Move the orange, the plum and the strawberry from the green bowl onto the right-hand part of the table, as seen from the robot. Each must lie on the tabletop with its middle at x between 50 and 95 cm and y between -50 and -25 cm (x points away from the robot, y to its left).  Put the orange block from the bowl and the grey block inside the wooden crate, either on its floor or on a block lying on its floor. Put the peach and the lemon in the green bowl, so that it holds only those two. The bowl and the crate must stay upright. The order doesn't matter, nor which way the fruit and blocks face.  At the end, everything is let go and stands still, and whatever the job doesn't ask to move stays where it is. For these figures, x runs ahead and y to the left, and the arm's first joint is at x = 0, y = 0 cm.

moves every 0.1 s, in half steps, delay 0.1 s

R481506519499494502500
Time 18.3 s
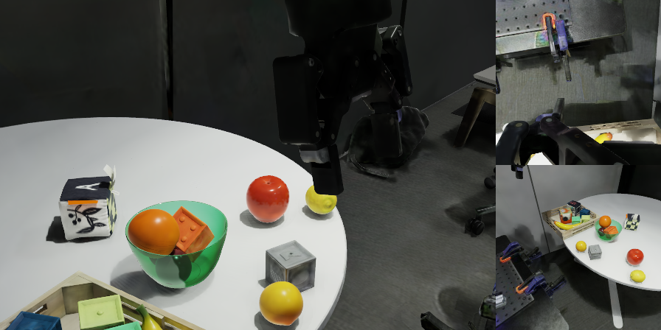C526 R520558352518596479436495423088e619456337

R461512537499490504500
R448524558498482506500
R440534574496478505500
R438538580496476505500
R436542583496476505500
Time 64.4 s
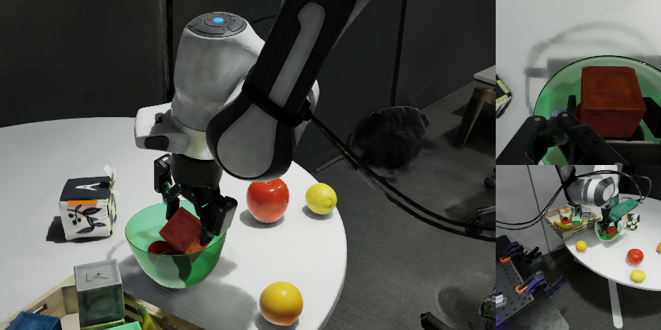C526 R475629447485596523576526441068e554488386

hold
R504500499
R504500499
R504500499
R503500497
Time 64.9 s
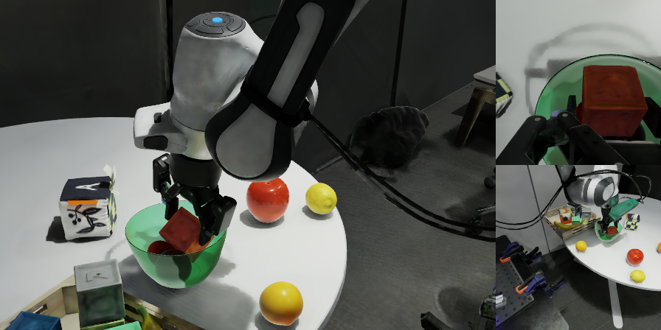C526 R475628447485596523576527441068e554489386

R503500497
R503500497
R503500497
R503500497
R503500497
R503500497
R503500497
R503500497
R503500497500502500460
R503498499500502500460
R501498498500502500460
R500498500500502500460
R500498500500502500460
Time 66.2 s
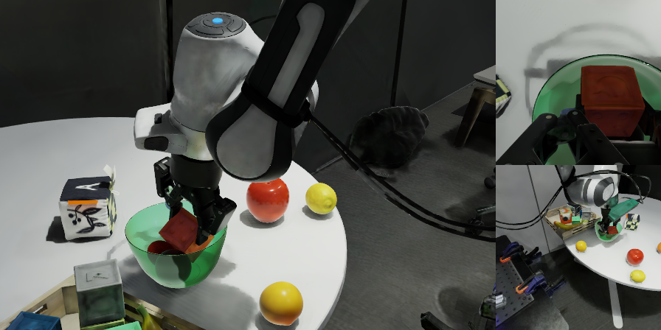C526 R475629447485596523576526441053e554488386

R500498500500500500460
R501498498500500500460
hold
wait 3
R510474491496508505490
R519450481493516508490
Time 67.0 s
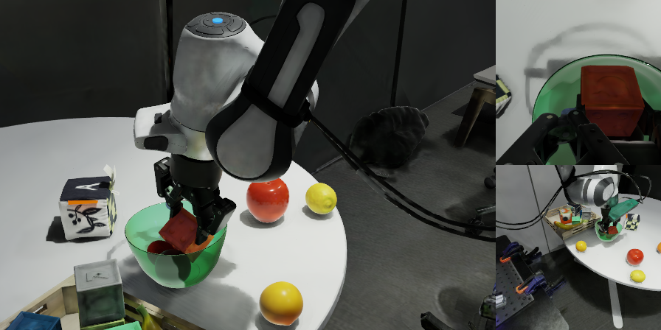C526 R475628447485596523575526440052e554488386

R518416473488526515490
R515390465485534518490
R513408471486526514490
R514438479490516509490
R514470486494506504490
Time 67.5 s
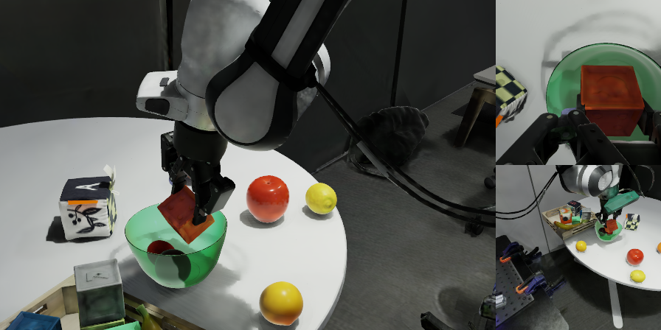C526 R476616443481596520563528427052e560480383

R511490493
R506498496
R503496499
R500494500
R499494502
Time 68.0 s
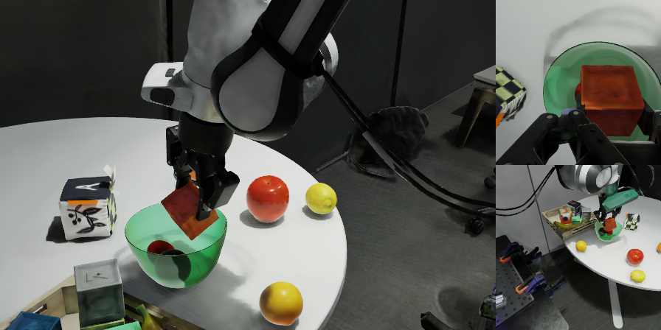C526 R478614442481596519561527425052e562478382

R499494502
R500496500
hold
hold
hold
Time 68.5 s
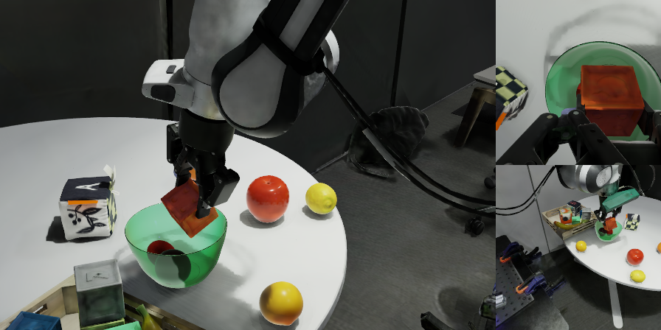C526 R478614442480596519561527425052e563477382

hold
hold
hold
R506478489496510505490
R512454477492518510490
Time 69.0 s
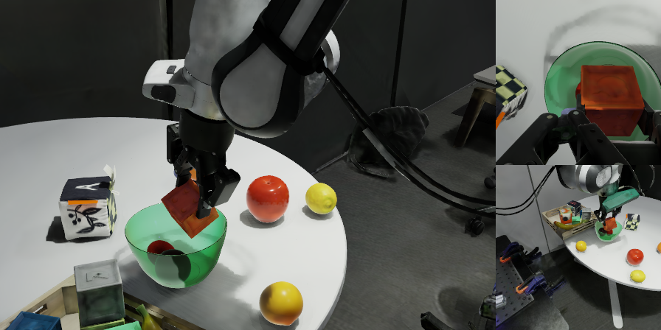C526 R478614442480596518561527425052e564477382

R492446457489526513490
R473444444486532516490
R462456440486532514490
R451466436486532514490
R442474437485534514490
